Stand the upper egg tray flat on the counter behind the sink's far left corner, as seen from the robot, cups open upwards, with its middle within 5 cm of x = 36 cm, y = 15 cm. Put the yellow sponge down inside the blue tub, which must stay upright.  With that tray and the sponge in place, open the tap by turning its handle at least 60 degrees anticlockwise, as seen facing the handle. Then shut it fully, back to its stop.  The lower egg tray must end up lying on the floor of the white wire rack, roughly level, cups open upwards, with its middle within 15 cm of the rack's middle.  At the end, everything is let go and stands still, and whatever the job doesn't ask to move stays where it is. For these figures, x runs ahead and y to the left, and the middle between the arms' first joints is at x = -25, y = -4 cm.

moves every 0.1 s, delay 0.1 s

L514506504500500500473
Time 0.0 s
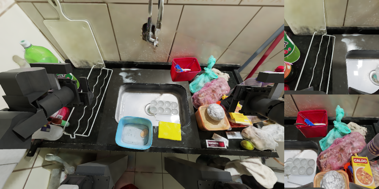C564 R596599293502567574600500497073 L442597300502564577600501497073

L527512508500500500473
L546522514500500500484
L557534519498499500506
L561544520496496500500
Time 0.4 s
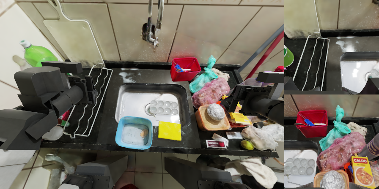C564 R596599293502567574600500497073 L452597303505562579600501493047

L561546521495494500500
L560544519495493500500
L559540518495494500500
L561534517495494499500
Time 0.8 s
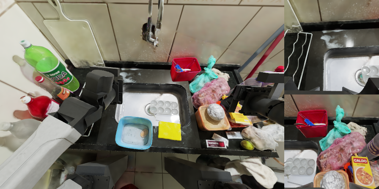C564 R596599293502567574600500497073 L474612307505568573600502491046

L563530516495495498500
L565532512492496497500
L564538506488497498500
L560546499484498499500
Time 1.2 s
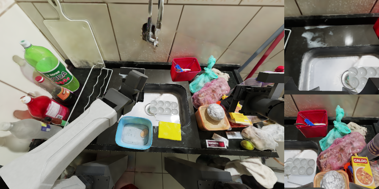C564 R596599293502567574600500497073 L496621313507572569600499491046

L557553493482498501500
L550563488483499502500
L545571485484499502500
L535577482487499502500
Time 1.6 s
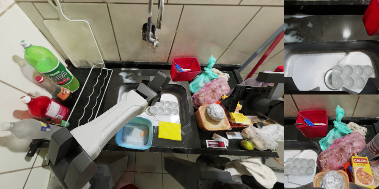C564 R596599293502567574600500497073 L517635315508579561600497491046

L530580484490499502500
L524571487494499501500
L522562492497499499500
L514540495
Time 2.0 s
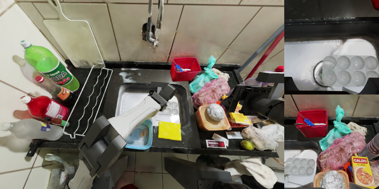C564 R596599293502567574600500497073 L525655311506585553600499491046

L507524497
L501515497
L500514496
L498515494498499502500
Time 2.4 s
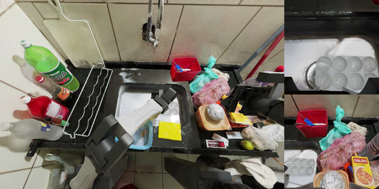C564 R596599293502567574600500497073 L529661312508584554600496492046

L497515493497499502500
L496515493497499503500
L496514493497500503500
L497510495498500502500
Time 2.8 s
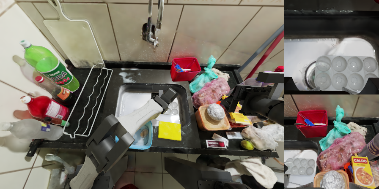C564 R596599293502567574600500497073 L529663311507584554600496493046

L498505496
hold
L500498501
L500497501
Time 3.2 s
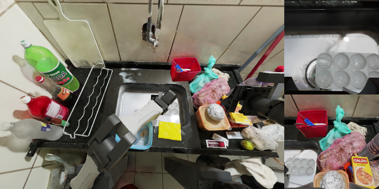C564 R596599293502567574600500497073 L528665310506585552600497493046

L500497501
L500497501
L500497501
L500497501
L500497501
L500497501
L500498501
L500498501
L500498501
L500498501
L500498501
L500498501
L503505514502501500500
L505512527504501500500
L506513528504501500500
L505520534504501500500
L501523533504501501500
L502523534504501501500
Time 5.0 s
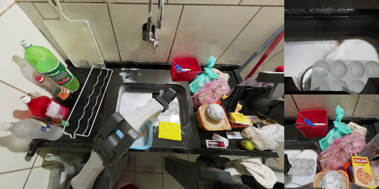C564 R596599293502567574600500497073 L531668316507583555600497492046

L502517525503501501500
L502517518
L502517512
L502519511502501500500
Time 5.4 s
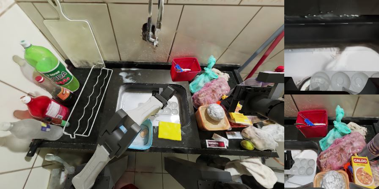C564 R596599293502567574600500497073 L531673323507582557600497492046

L500518509
L499517507
L498516507
L498517506
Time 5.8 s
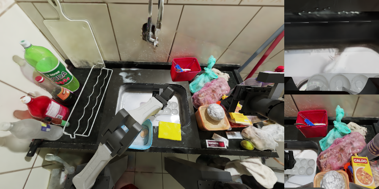C564 R596599293502567574600500497073 L532676324508581557600497491046

L497520505
L495522503
L495522502
L494519502
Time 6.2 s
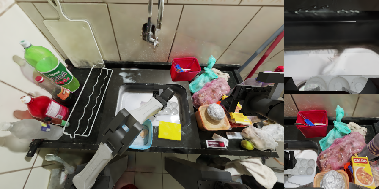C564 R596599293502567574600500497073 L533677324509581558599496491046

L494517501
L493517501
L493516500
L493516500
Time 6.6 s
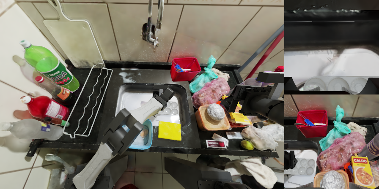C564 R596599293502567574600500497073 L533678325509580559599495491046

L493515500
L494511500
L497504500
hold
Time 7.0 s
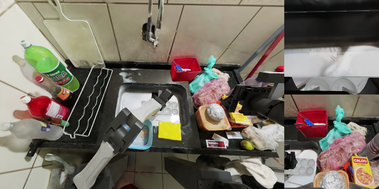C564 R596599293502567574600500497073 L531682325507581558600497491046

L501498500
L501498500
L501498500
L501498500
L501498500
L501498500
L501498500
L501498500
L501498500
L501498500
L501498500
L501498500
hold
L501498500
L501498500
hold
L500498501500500500460
L500498501500500500460
L500498500500500500467
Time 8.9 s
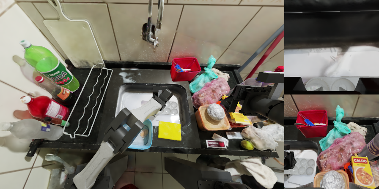C564 R596599293502567574600500497073 L531682325507581558600498491026

L502499499500501499481
L501499499500501499482
L501499499500501499482
hold
hold
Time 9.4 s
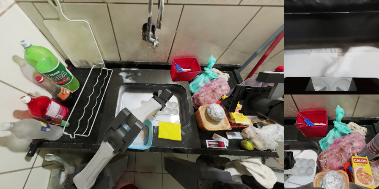C564 R596599293502567574600500497073 L531682325507581558600498491019

hold
hold
L504484503501501498490
L507469506503500496490
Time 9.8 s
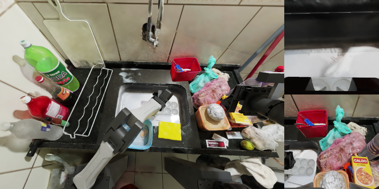C564 R596599293502567574600500497073 L531682325507581559600498491019

L509453510506500494490
L512438515509500492490
L500430520509500492490
L487430523508499493490
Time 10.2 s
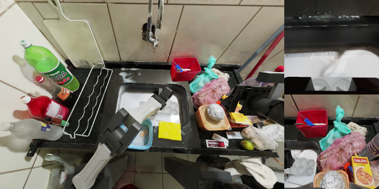C564 R596599293502567574600500497073 L533673326511579561599494489018

R493503499498494500500 L463435525505499496490
R486506497496487500500 L445440528503498498490
R476511495493477499500 L434445529
R467516492489469499500 L432448529501499501490
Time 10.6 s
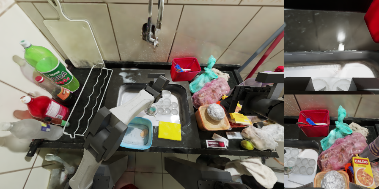C564 R595599293499567574600499502073 L523654333515575565599489490018

R461521491487463499500 L434457532501500503490
R459524488485460499500 L436465533501500504490
R460525486484459499500 L437478540501500505490
R460523484484458499500 L438484547502499505490
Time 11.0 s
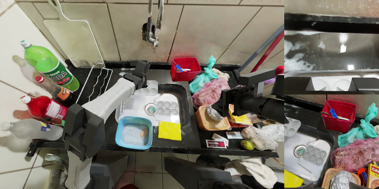C564 R584603293477574563594499535073 L500643344511574566599491494018

R461522483485458500500 L439491553503498506490
R461522482485458500500 L440505553501498507490
R462522481485458500500 L447523542498498507490
R462521480484458500500 L455531531495499507490
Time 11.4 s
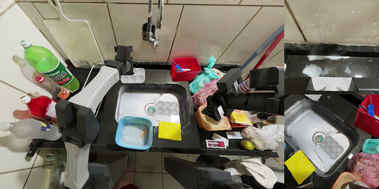C564 R573608291457581540573505569073 L479635362505569572600495498018

R462524479483459500500 L470534519495500506490
R462526478482459501500 L481532514496501504490
R458536476479462502500 L488530508497501502490
R455544475476465503500 L493530508
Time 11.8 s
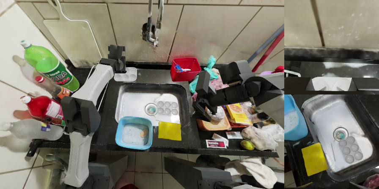C564 R561615288448585508540516590073 L468643369501572569600500499018

R455555475472474504500 L496523508
R456560477471482505500 L496517508
R464555481473491505500 L496514507
R470547486477496505500 L495512507
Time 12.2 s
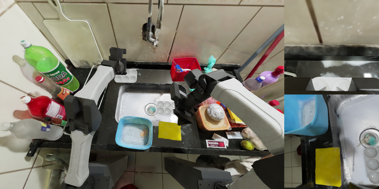C564 R546632283448581471514541590073 L468646369502573568600500497018

R481527492486499504500 L495512506
R489511496492500504500 L495512506
R494501497496500503500 L496511505
R495500498497500502500 L497508503
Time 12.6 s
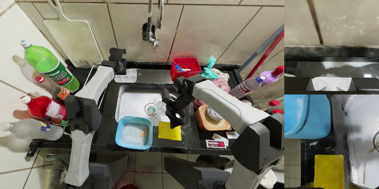C564 R541641281447575460511553584073 L468649370502573568600500498018

R497502496497500501500 L500499503
R498503495496500501500 L500499501501499500489
R499504495497500500500 L500499500500499500489
R500504496497500500500 L501499500500499500489
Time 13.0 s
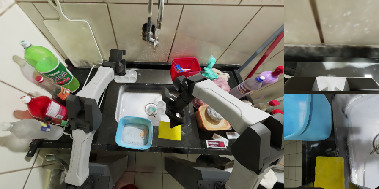C564 R540640281446574460510553584073 L467650370502573569600500498011

R500504497
R500503497
R500502498
R501501498
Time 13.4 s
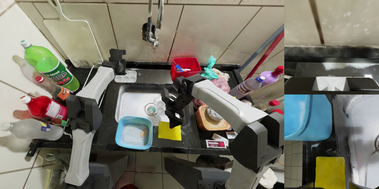C564 R540641280446573458510555583073 L467650371502573569600500498011

hold
R501501499
hold
hold
